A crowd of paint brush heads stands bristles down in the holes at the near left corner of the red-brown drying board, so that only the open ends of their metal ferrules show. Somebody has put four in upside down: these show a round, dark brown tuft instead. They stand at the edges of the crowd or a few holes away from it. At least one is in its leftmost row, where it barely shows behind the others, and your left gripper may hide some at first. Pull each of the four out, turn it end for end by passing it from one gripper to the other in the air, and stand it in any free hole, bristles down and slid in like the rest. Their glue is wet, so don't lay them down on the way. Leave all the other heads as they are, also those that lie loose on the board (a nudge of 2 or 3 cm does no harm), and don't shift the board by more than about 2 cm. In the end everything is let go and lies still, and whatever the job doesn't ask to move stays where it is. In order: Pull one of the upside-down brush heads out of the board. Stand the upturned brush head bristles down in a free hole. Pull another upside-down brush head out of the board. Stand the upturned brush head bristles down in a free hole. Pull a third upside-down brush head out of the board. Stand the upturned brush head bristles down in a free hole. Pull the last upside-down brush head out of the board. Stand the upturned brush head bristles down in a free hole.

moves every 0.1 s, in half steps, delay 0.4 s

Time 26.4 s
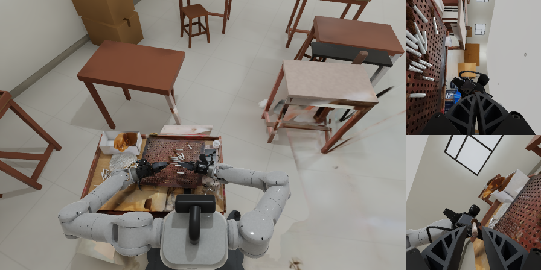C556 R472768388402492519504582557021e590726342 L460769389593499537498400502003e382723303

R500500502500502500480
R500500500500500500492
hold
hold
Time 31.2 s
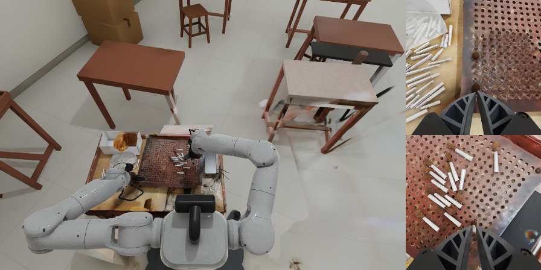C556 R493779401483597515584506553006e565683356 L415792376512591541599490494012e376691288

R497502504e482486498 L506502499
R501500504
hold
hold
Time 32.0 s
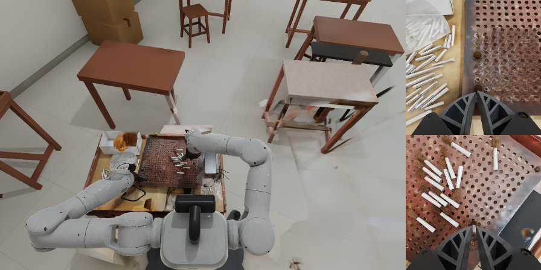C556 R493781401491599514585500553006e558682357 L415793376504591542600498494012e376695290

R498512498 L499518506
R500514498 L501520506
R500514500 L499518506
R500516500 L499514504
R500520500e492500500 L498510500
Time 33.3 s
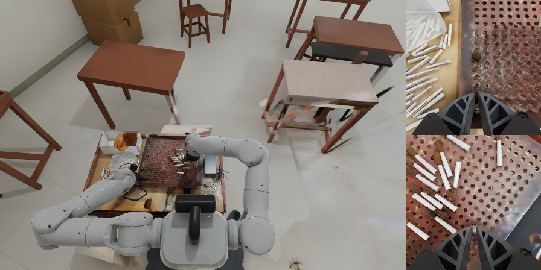C556 R493788402491598515585499553006e556684358 L416798379504591542600498494012e376699292

R500520500 L502502498
R500516500 L502502498
R500514500 L502502498
R500508500
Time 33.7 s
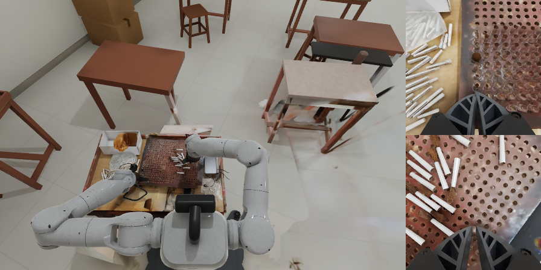C556 R493792401491598515585499553006e556687358 L416798379504591542600498494003e376699292

R500508500
R500510502
R500514500
R500512500
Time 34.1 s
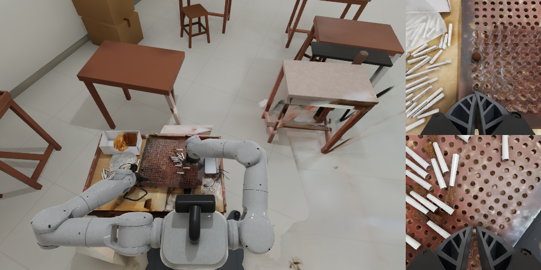C556 R493795401492598515585499553006e555689359 L416798379504591542600498494003e376699292

R500506500
hold
hold
hold
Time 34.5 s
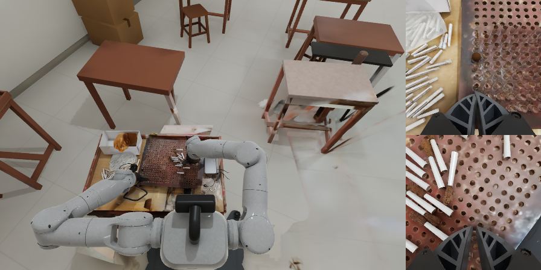C556 R493796401491598515585499553006e555689359 L416798379504591542600498494003e376699292

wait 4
R500500500502500500514 L502500498
R500500500502500500512 L502498498
R502494498500500500508 L502490500
R502486500 L502480502
R500470500 L499470504
R498460500 L499466506
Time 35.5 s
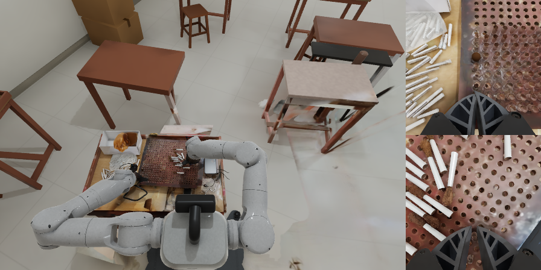C556 R493797401491598516585499553016e555689359 L416798379504591542600498494003e376699292

R496462501502500509505 L499464506
R496470499501500516505 L499462506
R497474495501500525500 L499462504
R495474495502500531500 L499460504
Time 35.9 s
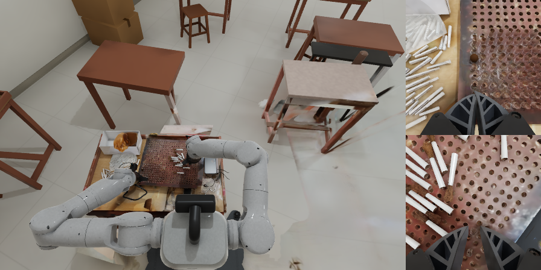C556 R493793401492598515585499552017e556688358 L416795378504591541600498494003e376698291

R494476491502500533500 L499456504
R494476491502500533500 L499452504
R492478488501500535500 L509454506500500490497
R492478488501502535500 L518458510500500482497
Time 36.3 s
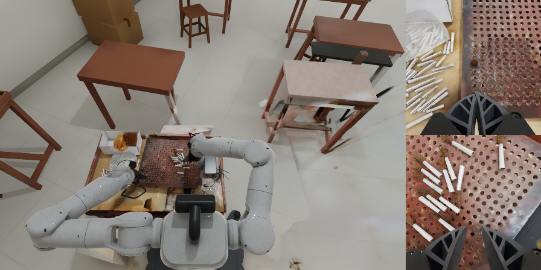C556 R492787401476596516584512553021e566686356 L416787379504591541600498494003e376694289

R491480486502502533500 L524466513500498471497
R489480485502500533500 L530474514499498463497
R489482484502500533500 L530480512499498463497
R491482486502500533500 L533484511499498463497
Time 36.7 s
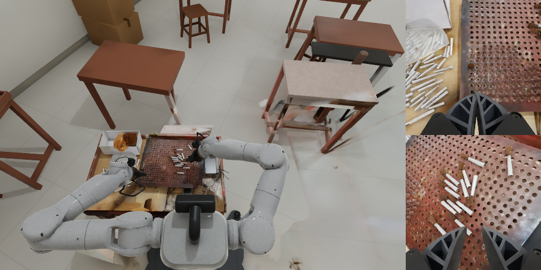C556 R490782400454587518579531553021e579688353 L419780379511591540599491493003e377690287

R489482484502500533500 L534486511498498461497
R489482485502502533500 L534488513497496463497
R487482483502502533500 L536490513497496463497
R487484483502500533500 L538490512498498461497
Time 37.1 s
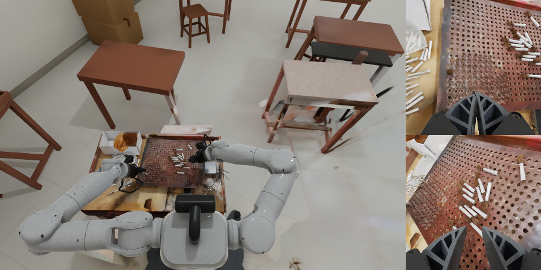C556 R488779397437575519571546554021e587692349 L425776381532586539595468493003e377689286

R487484483502500533500 L536492511496498460497
R489486485502500533500 L537496509496498460497
R487486485502500533500 L539496510498498461497
R486488487502502531500 L539496510498500461497
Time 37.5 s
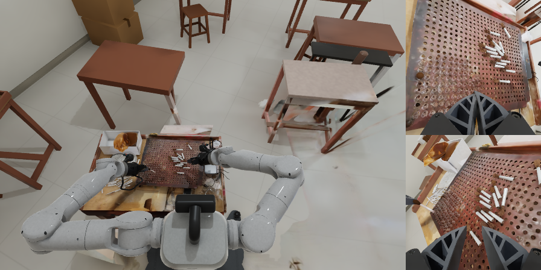C556 R485775394421558520558561554021e594697345 L433773383553575539583444495003e376692288

R486488489502502531500 L539496510496500460497
R484488489502500533500 L538498512495498462497
R484490491502500533500 L541498510496498460497
R482492490502500531500 L541496510496498460497
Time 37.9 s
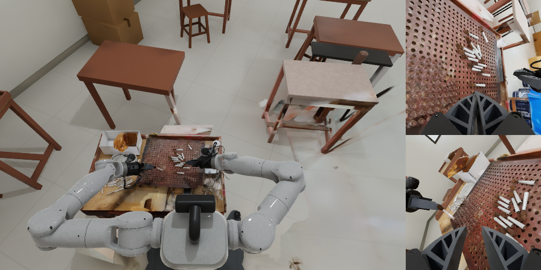C556 R482772391408535520540573555021e597705343 L442771385575555538561421496003e376699292

R483494494502502529500 L537500509497498465497
R486494497501502525500 L531498508498500469497
R488496498500500520500 L523500507497500475497
R492496500502500513500 L511504504498500487497e505530503
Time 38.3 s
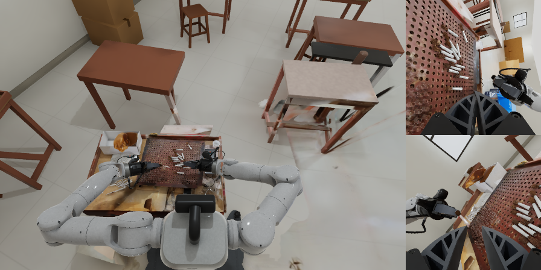C556 R479769388403512520522580557021e596713342 L450770387587534537537407498003e377707296

R493498503500500508500 L512502502498500487497e508530502
R495496503500500508500 L512500502497498483497
R496498501502502509500 L512502502497498483497
R496496501502502509500 L509500504499500485497
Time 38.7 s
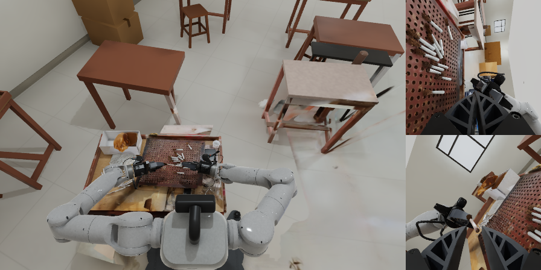C556 R477769388402499521511582557021e594719343 L455769389591520536521402499003e378714299

R496496501500500508500 L507500504498500487497
R497496504 L508500502499500485497
L508500502499500484497
R498496502 L508504502499500485497
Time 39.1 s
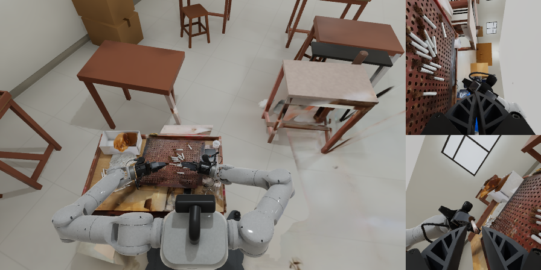C556 R476769387402493521506582557021e592722343 L458769389593509537509400501003e380720300

R498496500 L504502501500498492497
hold
hold
hold
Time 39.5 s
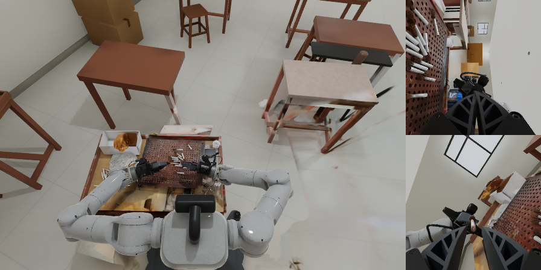C556 R476769388403491521505582557021e591723343 L459768390593499536499400501003e382724301

hold
hold
hold
hold
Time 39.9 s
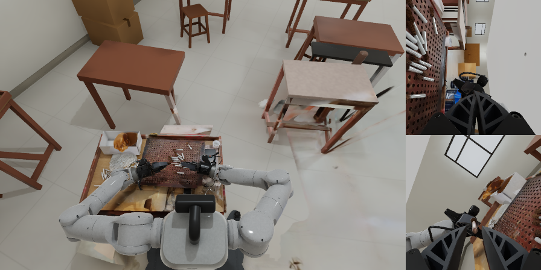C556 R476768388403491521505582557021e591723343 L460769390593499537498400501003e382726301

hold
R494498507499494496500
R490496510499490494500
R491494514501492496500
R491498506
R491498504
R489500502
R489500504
R493500503
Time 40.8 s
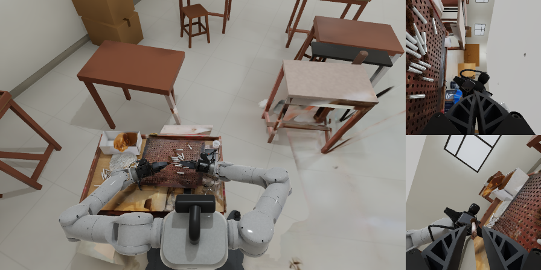C556 R474768389401493516504582557021e589722345 L460769390593498537498400501003e382725301

R495500503
R493502503
R496502501500500498480
R498502502500500498480
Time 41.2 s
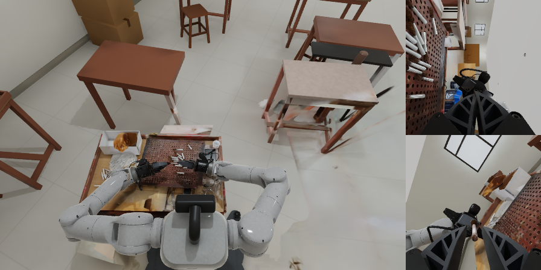C556 R472768389401493516503582557021e588722345 L460769390593498537498400501003e382725301

R500500500502500500491
hold
hold
hold
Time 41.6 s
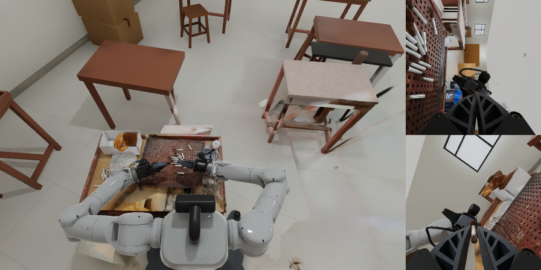C556 R471768389401494516504582557007e587722346 L460769390593498537498400501003e382725301

hold
hold
hold
hold
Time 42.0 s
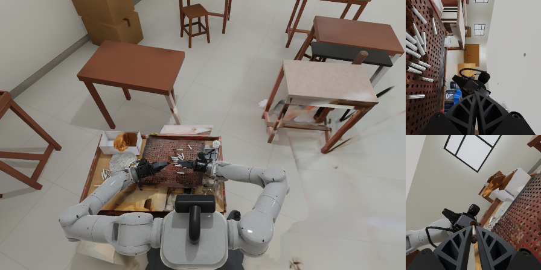C556 R471768389401493516504582557006e587723346 L460769390593498537498400501003e382725301

L500502500500500502519
L500502500500500502519
L500500502500500500514
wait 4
R506498501498500489496 L494500501500500508500
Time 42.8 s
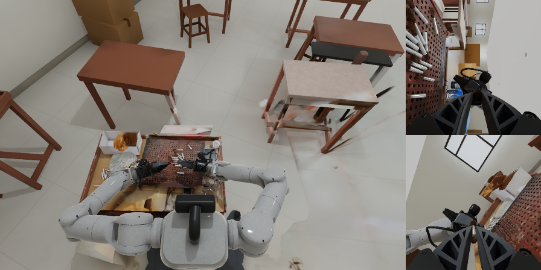C556 R471768389401493516504582557006e588722346 L459769390593499537498400501021e382725301

R510494502498500481496 L488500500500500518500
R519486506500500471496 L475500501502500531500
R525490505501500465496 L467500502505502538500
R530488512501500464496 L457502501505500538500
R532494515499500463496 L451506500504500540500
R531494520499502465496 L449510498504500540500
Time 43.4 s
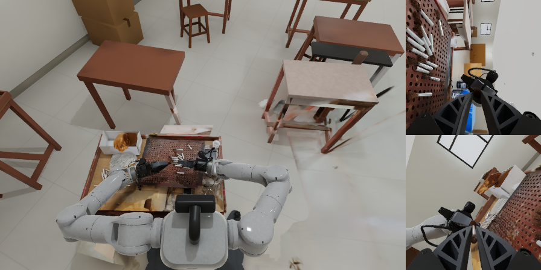C556 R472768390401504516512582556006e590717346 L458770389593508537508400502021e381722300

R529496520499502465496 L449510498504502540500
R526498522501500464496 L451514498504502540500
R524498523501500464496 L451512500504502540500
R518502522499500463496 L451512498504500540500
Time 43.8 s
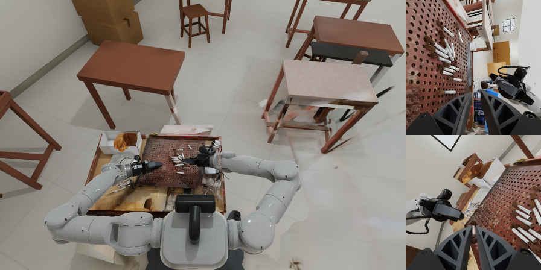C556 R479767393407533516536575556006e594704345 L448772389586534537537407500021e377711297

R516504522499500463496 L451514498504500542500
R518506524499500463496 L453516499504502542500
R517506526499500463496 L455516499504502540500
R515510526501500464496 L455518499505502538500
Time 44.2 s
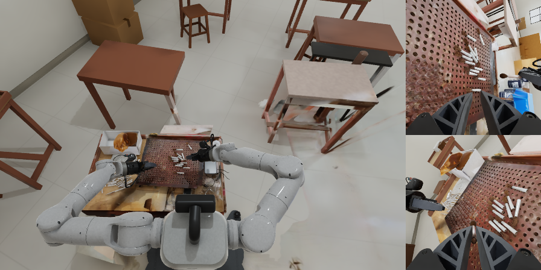C556 R484768397420557516556563555006e592695346 L439776388574556537561421498021e376703294

R513512525501500464496e453478521 L455520501504502540500
R512516523499500463496 L456522503504500540491
R505514526499500463496 L461522502505500538491
R502518521501500465496 L467524502503502535494
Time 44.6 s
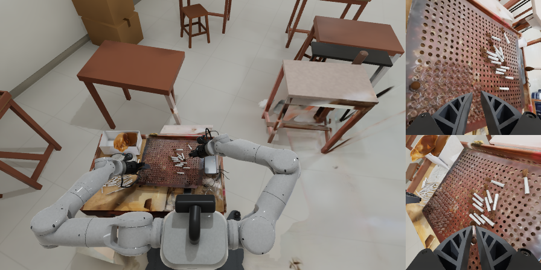C556 R488771402438577516570546554006e585688350 L429780388555574538581441497021e376699292

R503520517500500471496 L473524505504502531500
R504518513499500475496 L483520505503502525500
R500508510500500488496 L493510503502502513500
R497508504500500488496 L497510504502502513500
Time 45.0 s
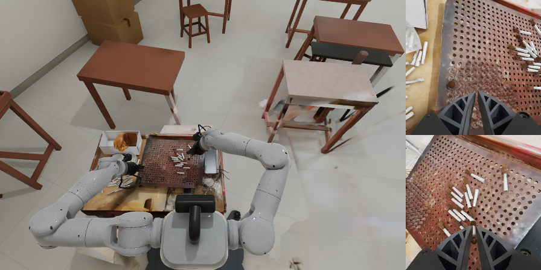C556 R491774406458589516580528554006e576684353 L421785388536585539593463496013e376698292

R499510504499500484496 L491512504503500517500
R495510503499500484496 L497512504501502516500
R497508505501500486496 L497512504501502515500
R499508504500500488496e461488500 L499508506502500513500
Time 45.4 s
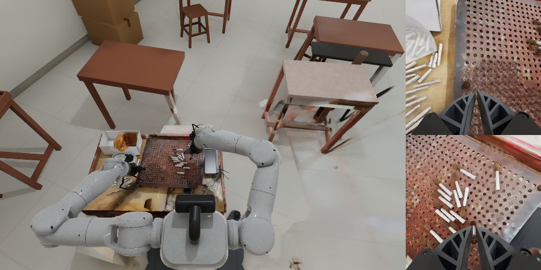C556 R491778408472595515583516553006e565683356 L417789388522589540598479495012e376701293

R498504502501500494496e474486499 L499504504503500507500
R499504504502500492496 L502504502502502509500
R498508500498500487496 L498508502501502515500
R494508499499500484496 L502510502501502515500
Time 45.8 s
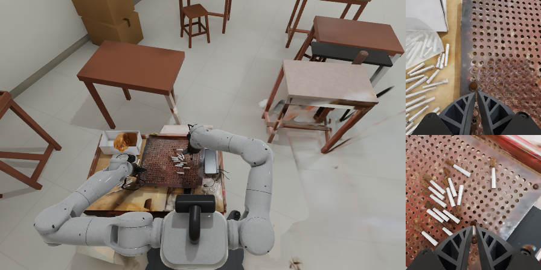C556 R491780408482597515584507553005e558682357 L416792389512591541599489495012e376704295

R496506501500500490496 L504504503500500508500
hold
Re494492499
Re495492497
